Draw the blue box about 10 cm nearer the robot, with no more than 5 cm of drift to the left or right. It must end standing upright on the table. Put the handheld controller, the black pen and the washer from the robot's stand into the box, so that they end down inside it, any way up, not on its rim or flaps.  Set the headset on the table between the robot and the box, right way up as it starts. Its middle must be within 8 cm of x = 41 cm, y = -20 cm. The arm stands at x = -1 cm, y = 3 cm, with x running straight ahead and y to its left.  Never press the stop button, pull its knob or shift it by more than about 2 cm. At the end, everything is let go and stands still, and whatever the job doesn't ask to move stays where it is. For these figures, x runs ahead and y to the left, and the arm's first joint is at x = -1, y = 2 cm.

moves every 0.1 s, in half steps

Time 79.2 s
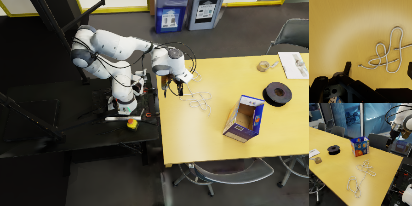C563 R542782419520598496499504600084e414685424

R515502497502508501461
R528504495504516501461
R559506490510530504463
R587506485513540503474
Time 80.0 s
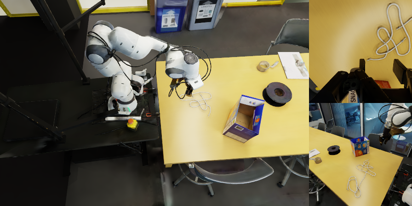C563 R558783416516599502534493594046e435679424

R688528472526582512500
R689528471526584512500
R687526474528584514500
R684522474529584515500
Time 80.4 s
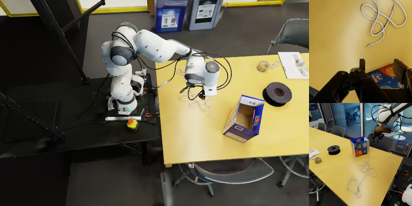C563 R583787412514599508569484570046e462679422

R681520474531584513500
R680516473531584513500
R677516473531582513500
R674516473529580515500
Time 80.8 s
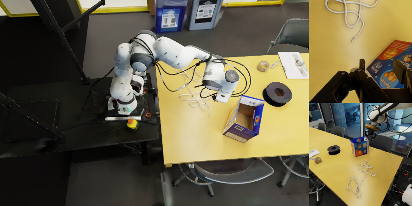C563 R609790407515597517594481527046e487689419

R664514475526574512500
R654514478525570511500
R635510482523562510500
R622508484522554508500
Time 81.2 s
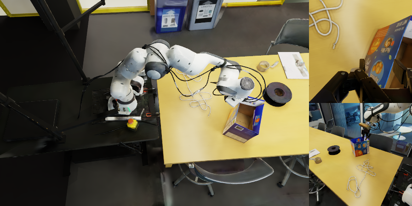C563 R630793404518596523598484491046e503701416

R601504487519544509500
R587500488516538506500
R568498492513528506500
R552496495510522504500
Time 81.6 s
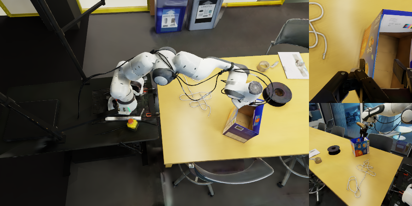C563 R641795402520595525595487473046e512711414

R535494499507514504500
R521492500506508502500
R513490500506506502500
R507490501506504502500
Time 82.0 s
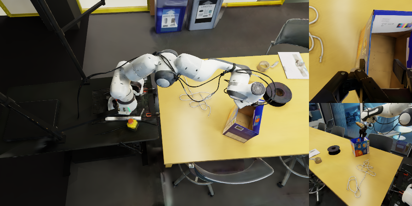C563 R644795402520595525594488469046e514714413

R504490501504504501500
R502490501
R502492501
R502496501
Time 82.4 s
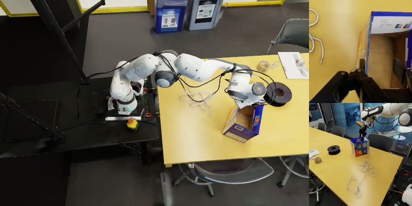C563 R644794402520594526594489468046e515715413

hold
hold
hold
hold
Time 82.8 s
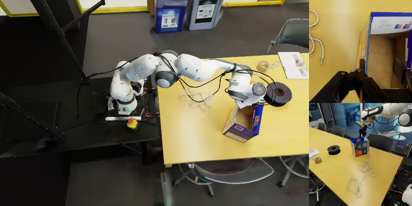C563 R644794402520594527594489467046e515715413

hold
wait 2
R494514498498502506500
R491530495496504510500
R487556491494508519500
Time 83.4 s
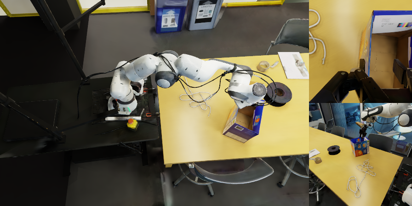C563 R643796402518595527594492466046e516716413

R486574488492512522500
R491580487490510521500
R496578486490506515500
R499570489492502509500
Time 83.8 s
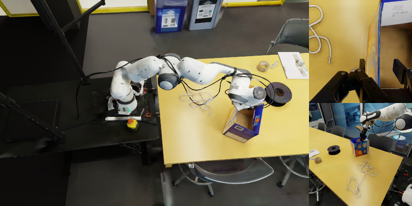C563 R641806401511596525592500462046e519722413

R499562489493500505500
R502548489493500502500
R505536488493500499500
R508520488493500496500
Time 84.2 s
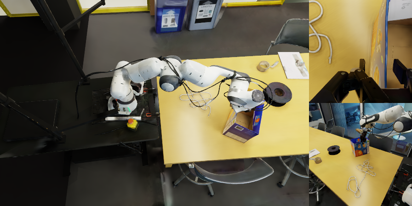C563 R640815401507596525592503461046e521726413

R509510489493500496500
R508504491493500496500
R508502491493498496500
R508502491493500496500
R508502491493500496500
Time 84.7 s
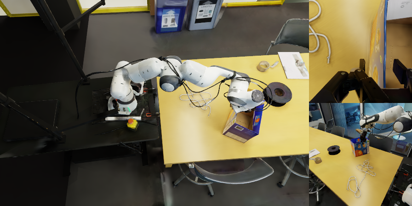C563 R641815401508597524592502461046e521726413

R504504493494500498500
R501504496
R498504499
R498504499
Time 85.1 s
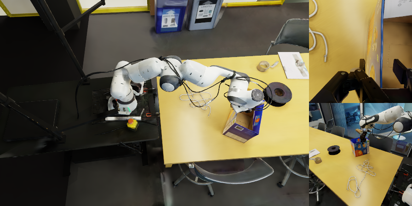C563 R642815400509597522592500461046e521726414

R497502500
hold
hold
hold
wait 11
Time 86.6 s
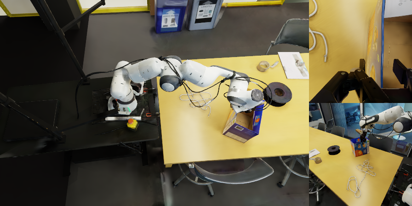C563 R642816400509597522592500461046e521726414

R497498500500500500460
R497498500500500500460
R498500499500500500460
R498500499500500500467
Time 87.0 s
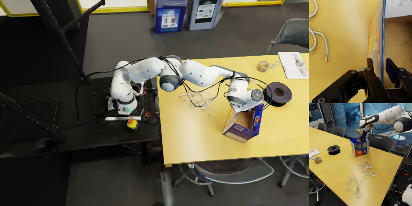C563 R641815400509597522592500461018e521726414

R500500500500500500477
R500500500500498500487
R498502499502498501491
R497502500502498501491
R497502500502498501491
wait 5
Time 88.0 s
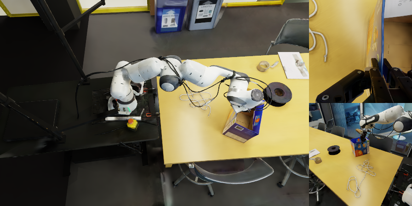C563 R642815400509597522592500461009e521725414

R497504500
R497504500
hold
hold
hold
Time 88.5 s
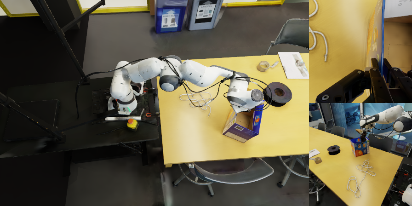C563 R641815400509597522592500462009e521725413

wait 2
R489502504500506500491
R479502506500510500491
R458502511500518500491
R440502517500526500491
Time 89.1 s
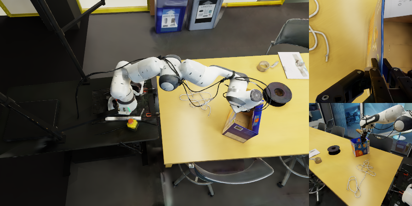C563 R640815400510597522592500460009e519723414

R422500520500534500491
R407500522499538502491
R399500521499538502491
R398500517499536502491
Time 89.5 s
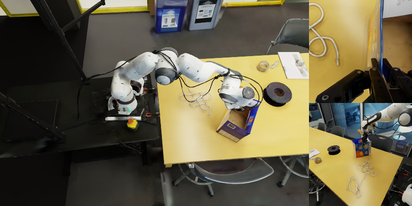C563 R632815404512597521586501448010e513713417

R407500512498534499491
R417500507498530499491
R432498502498526499491
R445498500498522499491
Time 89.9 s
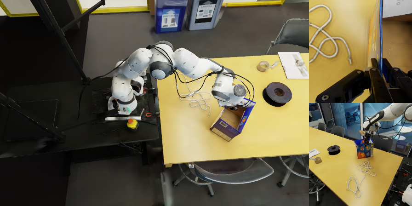C563 R622815406513597520581502441010e507704419

R463498497498518499491
R476498495498516496491
R485498493498514496491
R491498492498514496491
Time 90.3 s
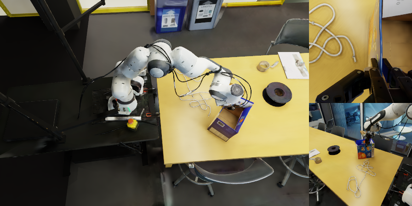C563 R619815406513597520579502439010e505702420

R494498492498512496491
R494498492498512496491
R495498493498510496491
R495498493497508497491
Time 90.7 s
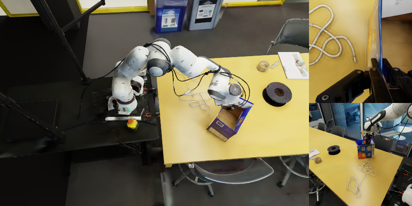C563 R619815406514597519577501436010e504701421

R498498496
R501498496
R504498498
R505498497
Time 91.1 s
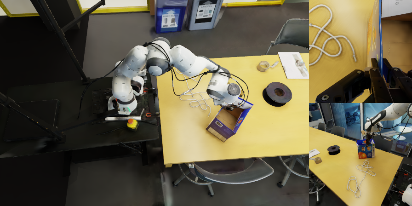C563 R618815406515597518575500434010e503700421

R507498498
R507498498500498500523
R507498498500498500523
R507498498500498500523
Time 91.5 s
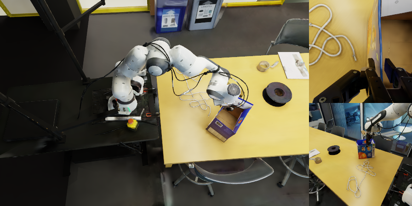C563 R617816405515597518575501434024e503700421

R507498501500498500513
R507498504500496500505
R507498504
R507498504
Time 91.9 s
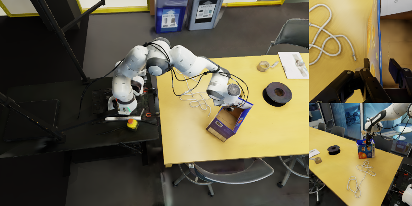C563 R617815405515597518575500434033e503700421

R507498504
R506498502
hold
hold
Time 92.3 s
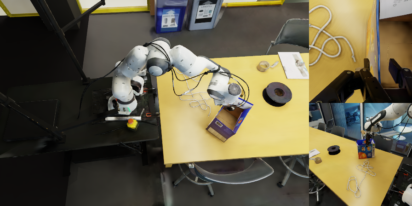C563 R619815405515597518575500434033e504701421

hold
hold
hold
hold
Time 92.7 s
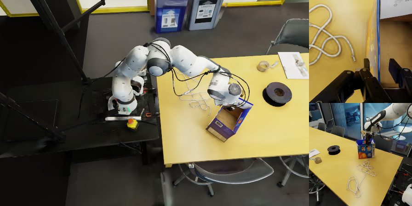C563 R619815405515597518576500435033e504701421

hold
hold
R499482502500502497500
R499466502
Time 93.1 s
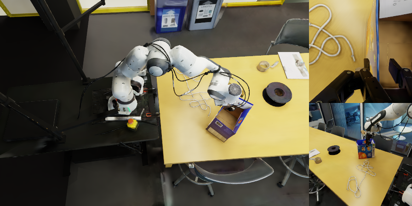C563 R619815405515597518576500435033e504701421

R499434502498502496500
R496406502497502495500
R480390501497500495500
R466384500497500495500
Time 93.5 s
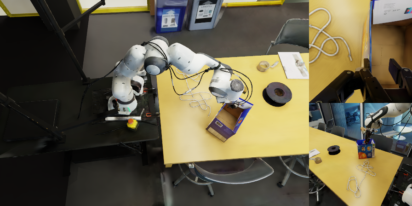C563 R620806405518597517577497437033e501698421

R431410494498482499500
R400442490502464501500
R366474487505444504500
R343492480506432505500
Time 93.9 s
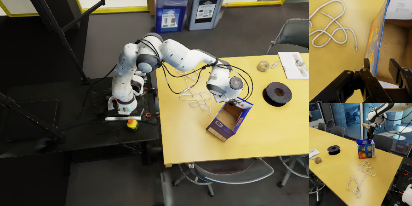C563 R609794402513597520589498454033e491691419

R331498481506426505500
R327498485507424504500
R328498491507424504500
R328500494509424502500
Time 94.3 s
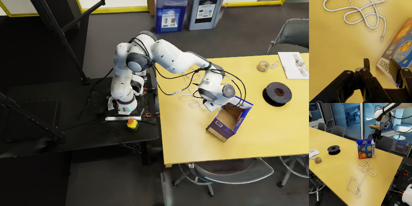C563 R587795397500596526600503492033e482686417

R331506497509422502500
R331512497509422502500
R324522496507426501500
R317530498507428501500
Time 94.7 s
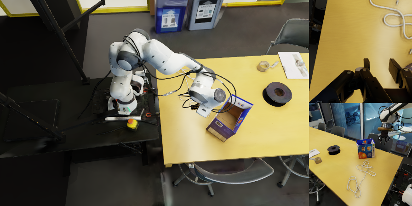C563 R567797395487595527596505528033e473683416

R310542499507430498500
R307548502508432497500
R309554504508432497500
R313558505508434494500
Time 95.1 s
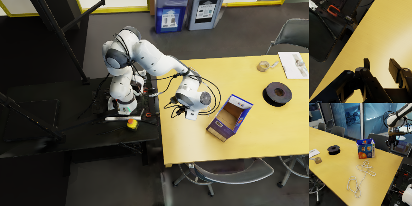C563 R537805393472593523576507564033e461680417

R320564506506434490500
R325566507506434490500
R329570508506432490500
R333572509508432488500
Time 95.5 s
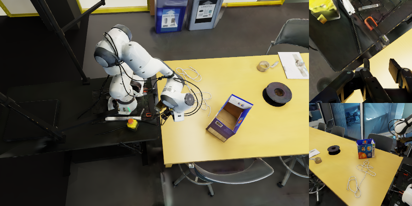C563 R510815391463592515549505587033e450678418

R358584512508442488500
R378594513509452487500
R412600516506470487500
R437602514506484490500
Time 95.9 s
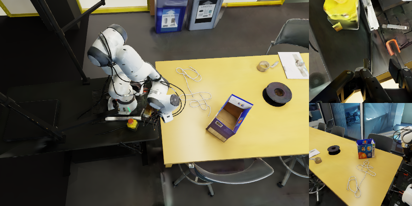C563 R492828391462592509528502596033e445678418

R460594513504494493500
R474588506502498494500
R485572503
R489558501
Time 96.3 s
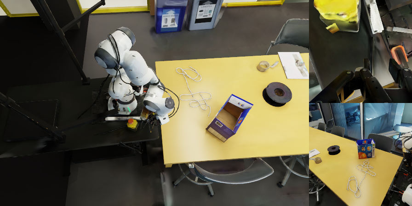C563 R487838392462592510526500597033e454679415

R493538502
R496524502
R502514501501500493500
R504510501501502493500
